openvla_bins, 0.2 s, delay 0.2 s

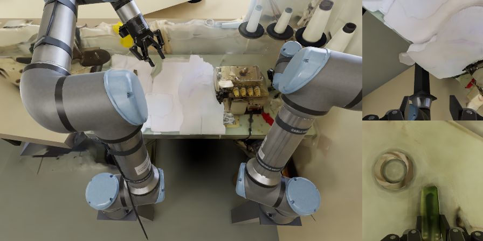R 509 -189 1130, 20 33 92, 55 74 -38, 27. L -93 -235 818, 47 75 47, 69 -64 33, 55. Camera 939, -2 -48 -88

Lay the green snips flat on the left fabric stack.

128 128 128 128 128 128 0 128 128 129 128 128 129 158
